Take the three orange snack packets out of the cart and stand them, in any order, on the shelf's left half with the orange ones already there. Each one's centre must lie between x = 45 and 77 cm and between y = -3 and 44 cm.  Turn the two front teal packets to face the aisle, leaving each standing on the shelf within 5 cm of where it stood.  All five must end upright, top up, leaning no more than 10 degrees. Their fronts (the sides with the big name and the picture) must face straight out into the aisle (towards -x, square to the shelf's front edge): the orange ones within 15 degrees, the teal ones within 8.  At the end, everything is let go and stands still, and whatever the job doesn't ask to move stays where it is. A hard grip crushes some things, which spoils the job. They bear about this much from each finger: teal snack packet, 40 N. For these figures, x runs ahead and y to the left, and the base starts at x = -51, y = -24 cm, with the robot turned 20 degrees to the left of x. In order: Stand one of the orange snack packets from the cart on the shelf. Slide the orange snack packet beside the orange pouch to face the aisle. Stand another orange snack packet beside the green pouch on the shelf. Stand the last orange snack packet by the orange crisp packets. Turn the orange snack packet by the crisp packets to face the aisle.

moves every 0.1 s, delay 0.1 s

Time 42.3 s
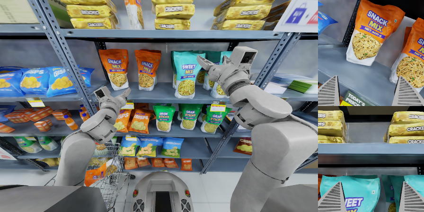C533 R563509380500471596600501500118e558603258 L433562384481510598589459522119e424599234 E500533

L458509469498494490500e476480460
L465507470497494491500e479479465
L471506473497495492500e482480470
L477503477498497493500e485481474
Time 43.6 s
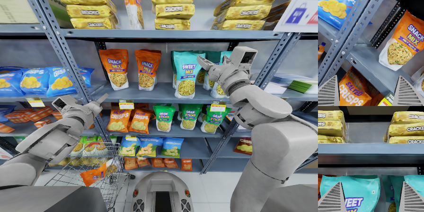C533 R563509380500471596600501500118e558603258 L410566365472520594575444534119e411585210 E500533

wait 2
L499505500499499499500e500501501
L494519502496499498500e500500500
L488540504493499496500e500499498
L481561504489499495500e499497496
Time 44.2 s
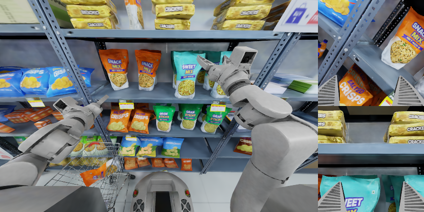C533 R563509380500471596600501500118e558603258 L408572365472524593573443537119e411585210 E500533

L476580500486498492500e499496494
L471595493484497491500e498495493
L467607484482496489500e498494492
L464615473481494488500e498494492
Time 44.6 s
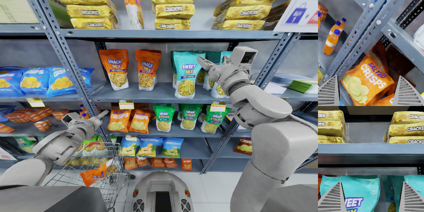C533 R563509380500471596600501500118e558603258 L398605364474545586565442550119e410584208 E500533

L463619461481493487500e498494492
L463620448481492485500e498493491
L462617436481490485500e497493492
L465611425482488485500e497493492
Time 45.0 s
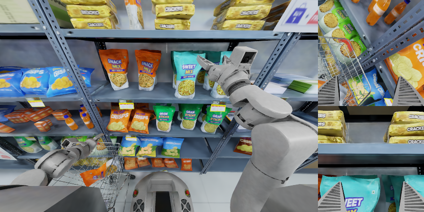C533 R563509380500471596600501500118e558603258 L383651348478569568546446570119e410581204 E500533

L468602417483487486500e498493492
L470592412484486487500e498493493
L474580411486485488500e497493493
L478567412488486489500e498493493
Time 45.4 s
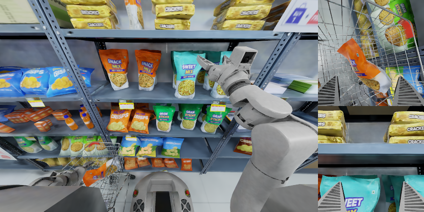C533 R563509380500471596600501500118e558603258 L371691315483586547520456587119e409578201 E500533

L480555417489486491500e498494494
L486544426491488493500e498495495
L489532439493490495500e498495496
L491522453495492496500e499497497
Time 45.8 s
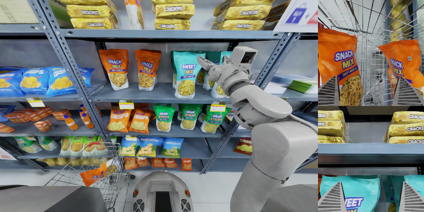C533 R563509380500471596600501500118e558603258 L365711284486594533498467594119e408576199 E500533

L494512472497495498500e499498499
L500505489e500500500
L502502498
hold
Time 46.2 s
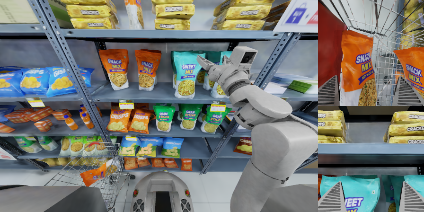C533 R563509380500471596600501500118e558603258 L362716274487595528491470595119e408575198 E500533

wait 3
L499504499
L497507498
L496508497499502500500
L496508498
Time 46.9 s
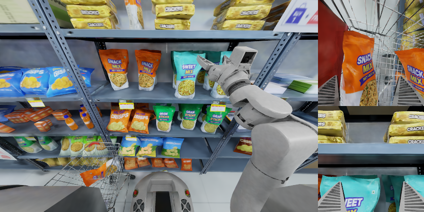C533 R563509380500471596600501500118e558603258 L362718273487595528491470595119e408576199 E500533

L496508499
L497507499
L498507500
L499508501
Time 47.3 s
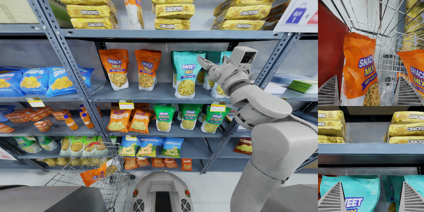C533 R563509380500471596600501500118e558603258 L360721272487595528492471595119e406577202 E500533

L499509503
L499509503
L500509503
L501509503
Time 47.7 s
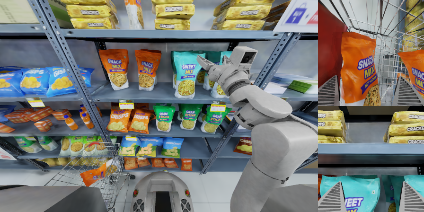C533 R563509380500471596600501500118e558603258 L359724274487595528492471595119e405578205 E500533

L501506502
L500506502
L500508503
L500506503
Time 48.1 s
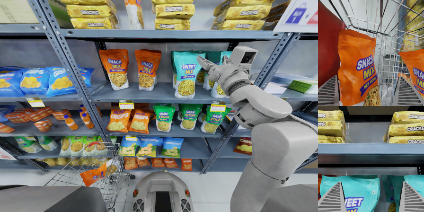C533 R563509380500471596600501500118e558603258 L360727275487595528492471595119e405579208 E500533

L500506503
L500508504
L500506503
L500506503
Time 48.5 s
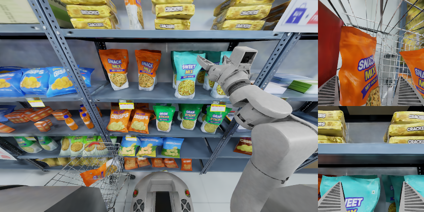C533 R563509380500471596600501500118e558603258 L360730276487595528492471595119e405581211 E500533

L500507504
L499505504
L499506504
L500507505
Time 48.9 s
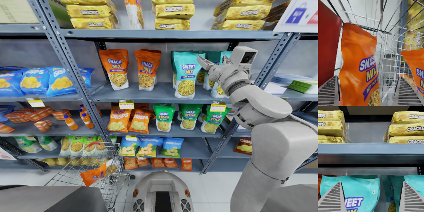C533 R563509380500471596600501500118e558603258 L360732277487595528492471595119e404582214 E500533

L500506504
L501505504
L503506505
L504506505
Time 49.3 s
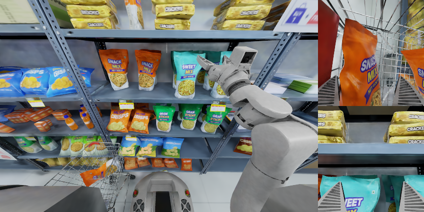C533 R563509380500471596600501500118e558603258 L361735278487595528492471595119e404583217 E500533

L506505505
L507504504
L508504503
L508504504
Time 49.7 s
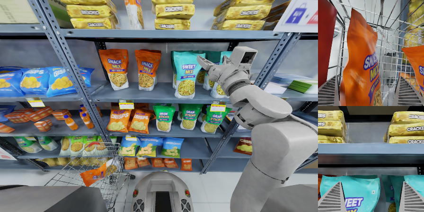C533 R563509380500471596600501500119e558603258 L363737279487595528492471595119e405585218 E500533

L509504503
L509503504
L509504503
L509504501
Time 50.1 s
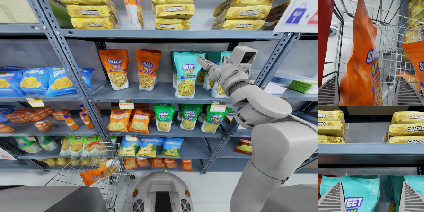C533 R563509380500471596600501500119e558603258 L366738280487595528492471595119e407586218 E500533

L509504502
L509504502
L509504502
L509504502
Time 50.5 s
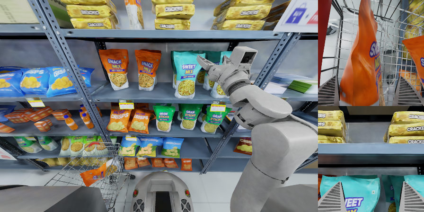C533 R563509380500471596600501500119e558603258 L370740281487595528492471595119e409587218 E500533

L506503498497500500495
L502502496496500500495
L500501496496501500492
L499501498498501500492
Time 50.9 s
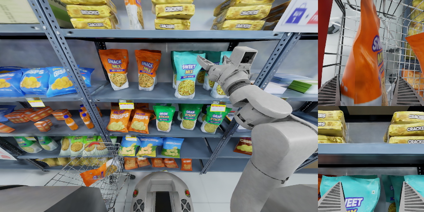C533 R563509380500471596600501500119e558603258 L372741280488596525492474596113e409588218 E500533

L499501498497500500492
L500501497496500500492
L501500496496501500492
L500500498497501500492
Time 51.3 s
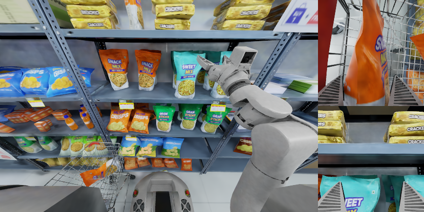C533 R563509380500471596600501500119e558603258 L372741278488597520492479597099e409588219 E500533

L499500499499500500492
L499500500500500500492
L499499501500500500492
L500499501500500500492
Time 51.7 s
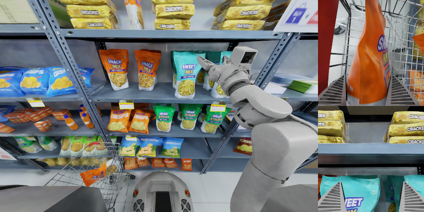C533 R563509380500471596600501500119e558603258 L372742277488598518492481598087e409588219 E500533

L500499501500500500492
L499499501500500500492
L499500500500500500492
L500500500500500500492
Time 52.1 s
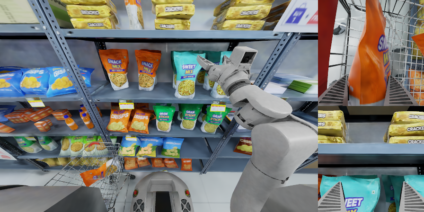C533 R563509380500471596600501500119e558603258 L372741278488598518492481598079e409588219 E500533

L500500500500500500492
L500500501500500500495
L500500500500500500495
L500500500500500500506
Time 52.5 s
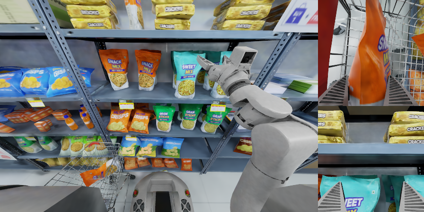C533 R563509380500471596600501500119e558603258 L372741278488598518492481598078e409588220 E500533

hold
hold
hold
L501481500500500500490
L501462501
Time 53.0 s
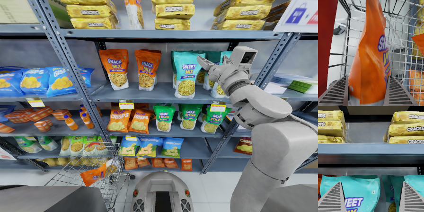C533 R563509380500471596600501500119e558603258 L372740278488598518492481598078e409587218 E500533

L505449500
L507445498
L507442500500502501490
L506442501501503501490
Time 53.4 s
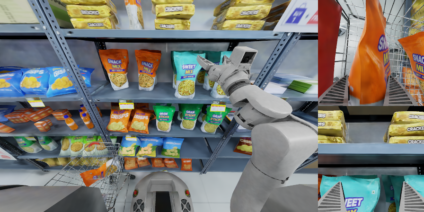C533 R563509380500471596600501500119e558603258 L373719280488598519493480598078e411581204 E500533

L504442503502506503490
L503442504503509504490
L503445506505514505490e488460473
L501448507506517507490e484455475
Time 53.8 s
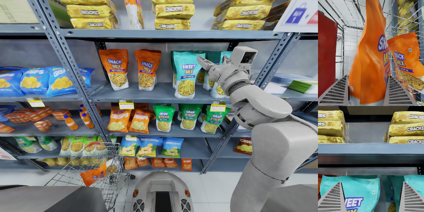C533 R563509380500471596600501500119e558603258 L373696283486596524503476597078e411571192 E500533

L500449509506518508490
L503451511507518508490
L504453516508517508490
L504453519509516508490
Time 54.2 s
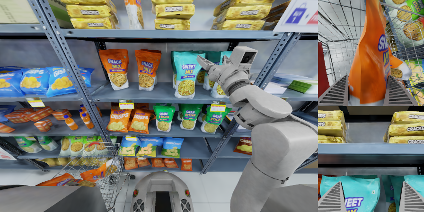C533 R563509380500471596600501500119e558603258 L373674289483591538529468590078e407556184 E500533

L504453522510516508490
L505454523510515508490
L508454525511515507490
L511453527512515507490
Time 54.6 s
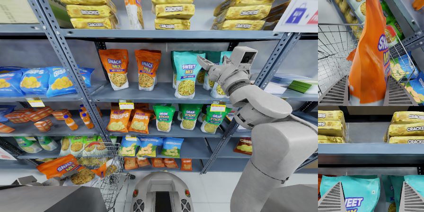C533 R563509380500471596600501500119e558603258 L374654300483582555552460576078e407546179 E500533

L515453528511514507490
L518453529511513507490
L520453530512513507490
L521454529512513506490
